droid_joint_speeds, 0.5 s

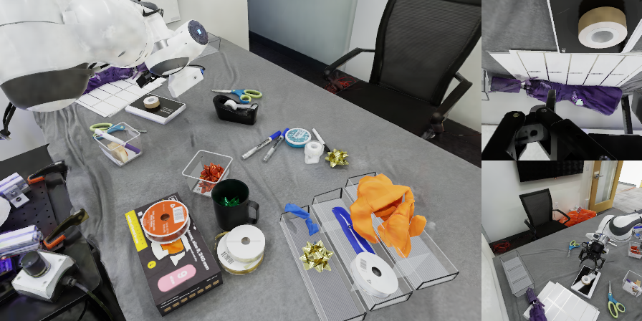R joints -46 71 64 -107 -13 134 -100, 554 278 112, -25 75 -61, -94 -33 -1, 78. Camera 269 -720 609, 40 62 -67, 81 -58 -5

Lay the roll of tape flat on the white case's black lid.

[-0.10, -0.12, 0.13, -0.01, 0.07, -0.13, 0.05, 0.12]
